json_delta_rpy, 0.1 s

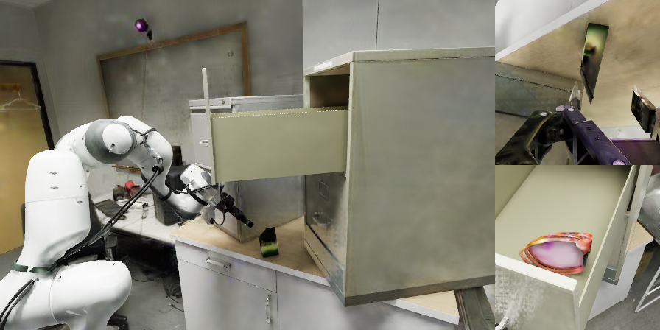R 673 0 164, 49 -46 -74, 57 81 -12, 55. Camera -170 -598 659, 80 55 -23, 56 -83 -5

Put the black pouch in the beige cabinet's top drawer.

{"arm": {"rotation": {"roll": -0.1, "pitch": 0.1, "yaw": 0.0}}}
